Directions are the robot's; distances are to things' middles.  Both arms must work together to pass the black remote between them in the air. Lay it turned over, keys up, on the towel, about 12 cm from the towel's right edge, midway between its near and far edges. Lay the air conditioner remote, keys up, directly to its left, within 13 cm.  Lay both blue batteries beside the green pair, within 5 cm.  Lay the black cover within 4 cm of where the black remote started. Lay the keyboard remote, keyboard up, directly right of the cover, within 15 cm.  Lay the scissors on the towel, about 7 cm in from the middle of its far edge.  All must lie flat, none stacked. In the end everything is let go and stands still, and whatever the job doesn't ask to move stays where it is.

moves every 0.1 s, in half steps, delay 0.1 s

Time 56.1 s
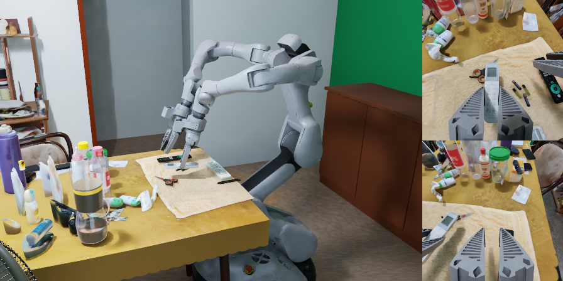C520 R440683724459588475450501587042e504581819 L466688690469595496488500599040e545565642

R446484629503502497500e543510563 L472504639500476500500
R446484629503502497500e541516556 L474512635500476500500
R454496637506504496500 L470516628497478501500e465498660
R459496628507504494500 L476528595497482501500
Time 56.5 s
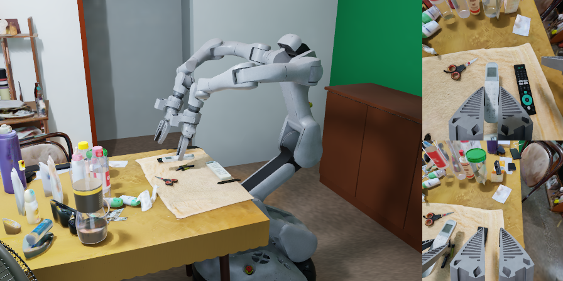C520 R430680749461589477451501587042e511582830 L461691715472595491471500596040e536568664

R457488616504504495500 L482540566499488504500
R462490597 L497548531498492499500
R471492579 L502542511
R482496555503502499500 L502528501
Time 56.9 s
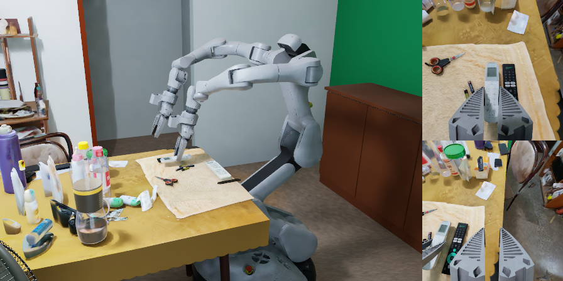C520 R423678767462590478452501588042e515582834 L458698724472595489465500594040e534573679

R487498540 L502520501
R494498521 L499512497
R498500512 L499510497
R499500508 L499506497
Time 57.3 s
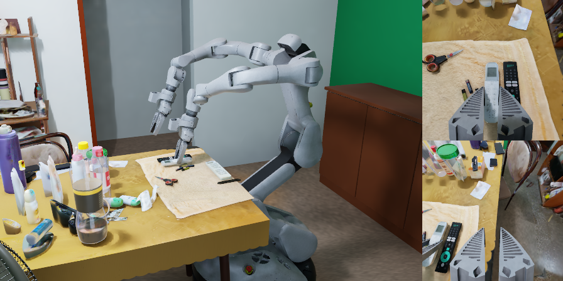C520 R422677771463590479453501588042e516581835 L459701724472595489465500594040e534575680

R500502506 L499504497e499506491
R500502506 Le499506491
R500502506 L501502496
R498502506 L500500496
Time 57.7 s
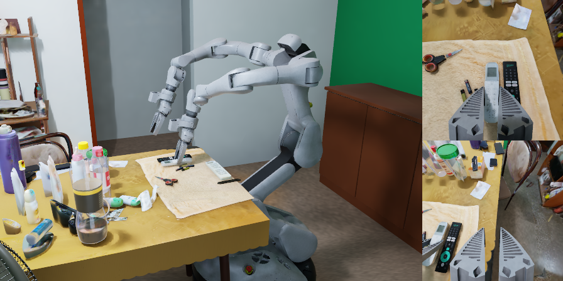C520 R422678771463590479453501588042e516581835 L459701725472595489465500594040e533576680

R499500504 L498498495
L500500496
hold
hold
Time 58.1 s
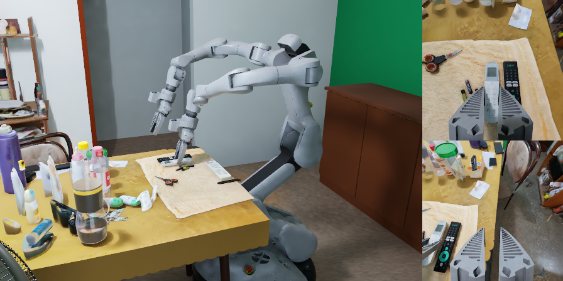C520 R421678772463591480453500588042e516581835 L458701724472595489465501594040e533576680

hold
hold
L500498500500500500514
L500498500500500500508
L500478500
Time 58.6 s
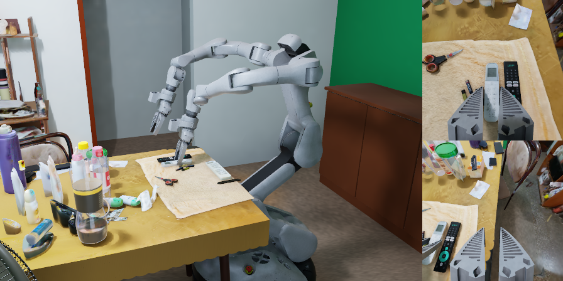C520 R421678772463591480453500588042e516581835 L459701724472595489465501594050e534574679

L500456500
L510436472501502503500
L522424446500504504500
L538434408499506504500
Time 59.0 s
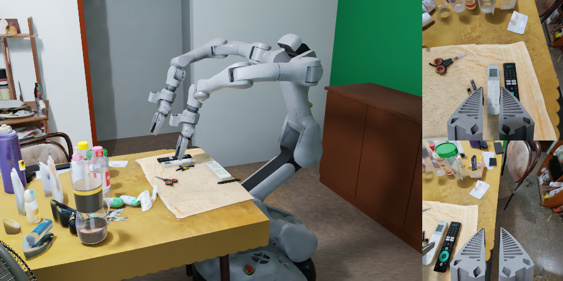C520 R421678772463591480453500588042e516581835 L462691720470595490468500595048e535566671

L551446385499506504500
L554458371500506504500
L553462373502506505500
L555466373500506504500
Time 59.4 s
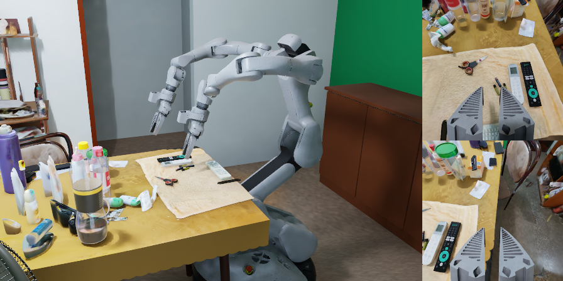C520 R421678772463591480453500588042e516581835 L473683696468594490473501596048e544554648

L560466377500508504500e585442403
L558466383500508504500e593444415
L550460388500508504500
L542468409502506505500
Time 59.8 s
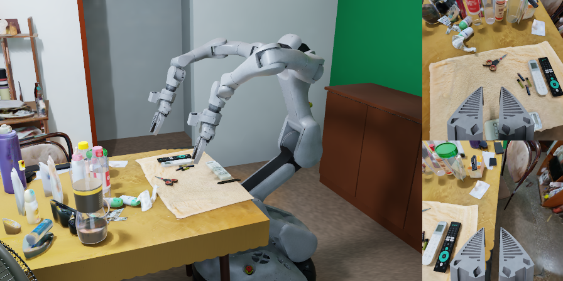C520 R421678772463591480453500588042e516581835 L485678672465593491480502598048e560545631

L535474428
L524482453501502503500e550474480
L513488471e529472498
L500486489
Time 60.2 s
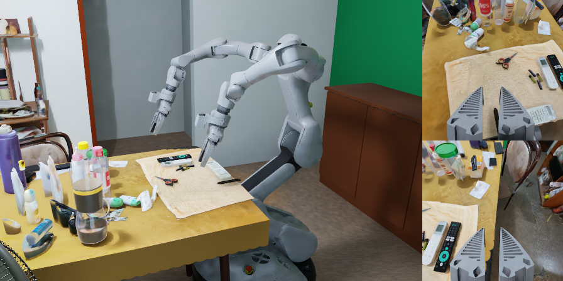C520 R421678772463591480453500588042e516581835 L491675660464593492481501598048e571542623

L498494499
hold
L503502503
L503502503
hold
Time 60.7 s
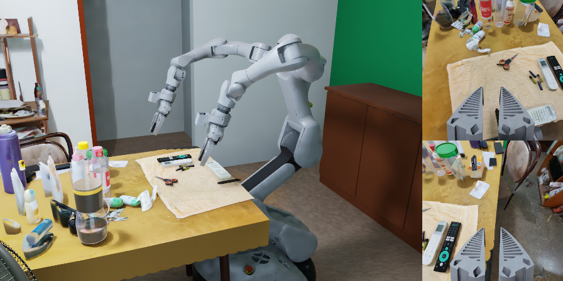C520 R421678772463591480453500588042e516581835 L491674660463593492481501598048e572540623

hold
hold
hold
hold
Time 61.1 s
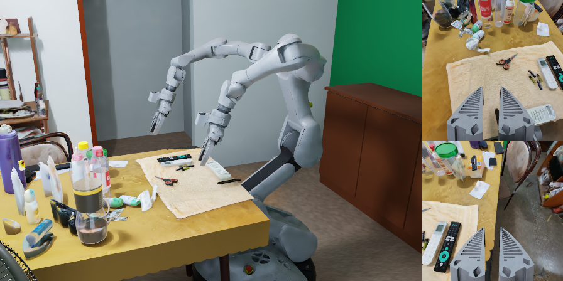C520 R421678772463591480453500588042e516581835 L491674660463593492481501598048e572540623

hold
hold
hold
hold
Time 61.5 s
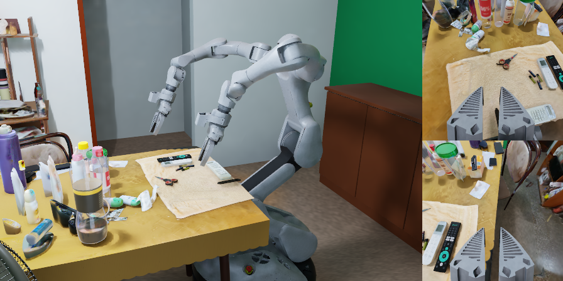C520 R421678772463591480453500588042e516581835 L491674660463593493482501598048e572540623

hold
hold
hold
hold
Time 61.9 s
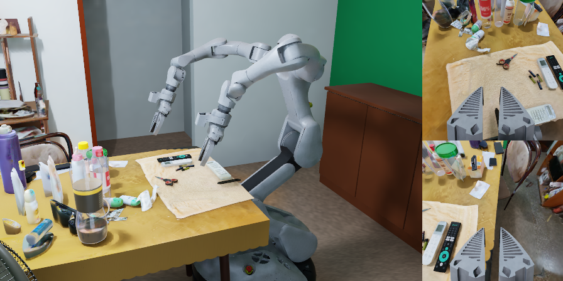C520 R421678772463591480453500588042e516581835 L491674660463593493482501598048e572540623

done
